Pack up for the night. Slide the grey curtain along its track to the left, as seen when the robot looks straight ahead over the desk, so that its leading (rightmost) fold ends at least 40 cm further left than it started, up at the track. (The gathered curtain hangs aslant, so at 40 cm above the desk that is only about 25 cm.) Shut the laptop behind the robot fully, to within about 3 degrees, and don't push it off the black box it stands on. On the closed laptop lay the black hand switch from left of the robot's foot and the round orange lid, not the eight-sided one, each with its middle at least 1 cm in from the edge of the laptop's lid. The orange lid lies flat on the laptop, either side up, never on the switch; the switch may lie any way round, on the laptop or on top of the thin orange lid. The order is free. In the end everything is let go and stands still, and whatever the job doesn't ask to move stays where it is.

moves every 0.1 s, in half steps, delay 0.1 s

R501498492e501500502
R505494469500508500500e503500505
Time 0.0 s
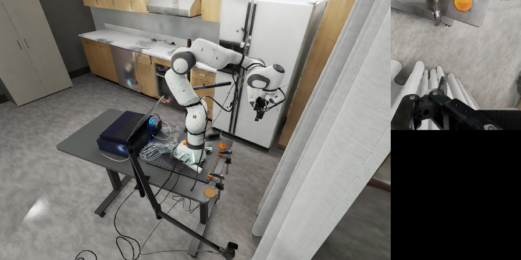C539 R595684510489597522512480597087e485592504

R509486433497516500500e507500510
R512476384496528501500e512498516
R509466339494538502500e518498522
R497454301494546502500e523498526
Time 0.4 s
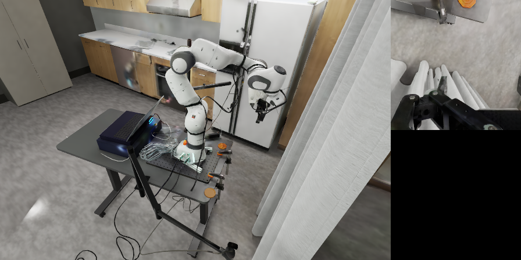C539 R596684501492597522520481596087e486592505

R475446273492554503500e528498526
R448440253492558506500e536496526
R417436240492564506500e542496524
R432452316495544506500e535496515
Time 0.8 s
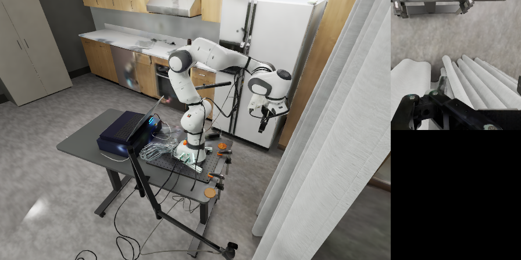C539 R592677468497598519547484587087e488592509

R407450316496548508500e537496511
R376446313494552509500e540496508
R328438291494564512500e545496508
R362450345496550508500e537496504
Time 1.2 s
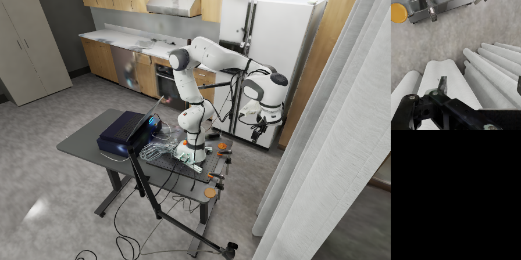C539 R577671438500599516569488571087e493592512

R341448357497552510500e536496499
R320446372498554511500e537496496
R282440374498562514500e541496496
R261436389498566511500e540496491
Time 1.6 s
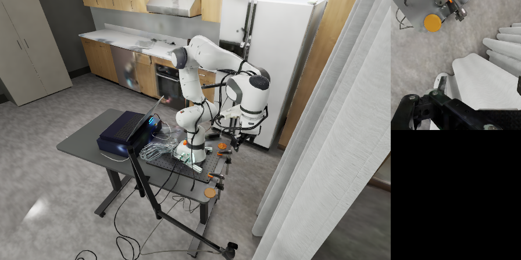C539 R551664416501599513587493549087e497592514

R263440417498564511500e536496489
R287446447500556510500e531496488
R320454470502544510500e527496486
R362462485503534508500e521496485
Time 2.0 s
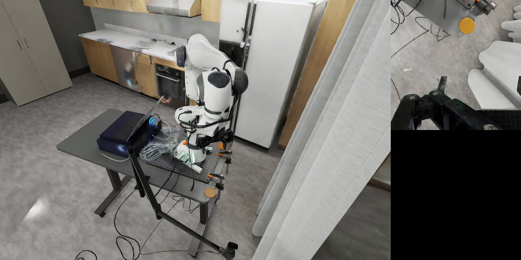C539 R516656403501599511598497518087e502592515

R407472492503522508500e516496484
R448480495503512505500e510498486
R473486497503504505500
R486488498
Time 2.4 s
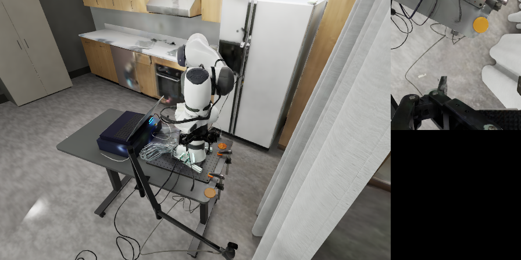C539 R503653402501599511600499505087e504592514

R489490498
R489490498
R489490498
R492492499
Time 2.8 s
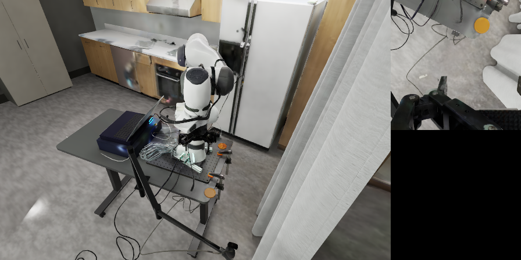C539 R502653402500599511600499505087e504591514

R496494498
R499498498
R499500498
hold
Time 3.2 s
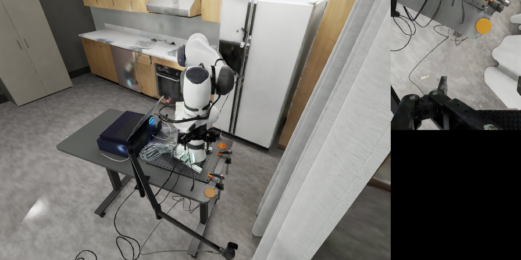C539 R501652402499599512600500505087e504591513

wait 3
R487502506500500500500e502502506
R451506517502504506500e505502511
R398512540506510513500e513504518
R344520570511518519500e521506527
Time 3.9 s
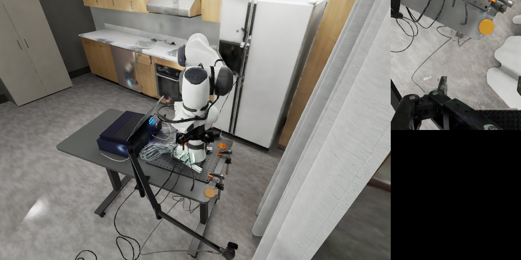C539 R497652402497599513600502504087e505591512

R302528608516524523500e533510536
R278532651521528527500e545512544
R274532693527530528500e557516550
R351524654518520519500e547514545
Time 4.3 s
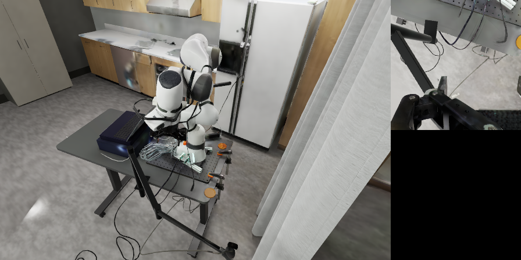C539 R466654417487596525598516492087e509592513

R368522674522522517500e555518544
R379518703527524518500e565520537
R374514745535528519500e578522531
R419514687524520513500e563520527
